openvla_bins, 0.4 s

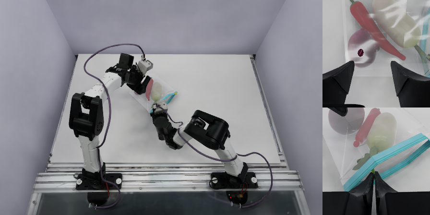R -22 8 1062, -21 -77 61, 98 -20 8, 4. L -112 -110 1061, 44 1 90, 71 61 -35, 65. Camera 967, 0 -50 -86

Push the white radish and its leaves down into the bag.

125 131 126 131 141 150 0 128 128 128 128 128 128 185
